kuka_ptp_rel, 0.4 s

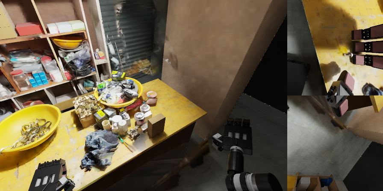R joints 97 -89 -98 -108 -61 48 32, 517 -474 144, 76 18 -62, 19 -98 -6, 117, tips -37 85 167, 69 210 227, 67 239 202, 64 257 170. L joints 88 64 130 108 59 -61 103, 404 401 19, 64 -57 -52, -46 -82 34, 44, tips -21 -100 154, -24 -142 157, -29 -164 133, -34 -182 107. Torso joints 80. Base. Camera 112 -4 816, 78 -2 -62, -3 -100 0

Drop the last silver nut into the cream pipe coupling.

L: PTP_REL {A1 1.56, A2 0.30, A3 0.97, A4 0.72, A5 2.00, A6 -0.95, A7 -0.81}
L: GRIP(43.4)
